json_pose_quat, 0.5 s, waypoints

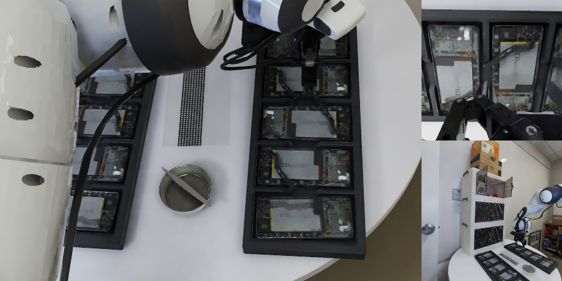R 667 -234 49, 0 -3 -100, 100 -1 0, 82. Camera 0 -207 864, 53 14 -83, 8 -99 -12
{"arm": {"position": [0.667, -0.234, 0.049], "rotation": [0.011, 0.709, 0.705, -0.009], "gripper": 0.082}}

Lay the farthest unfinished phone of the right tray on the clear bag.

{"arm": {"position": [0.667, -0.230, 0.029], "rotation": [-0.001, 0.713, 0.701, -0.002], "gripper": 0.081}}
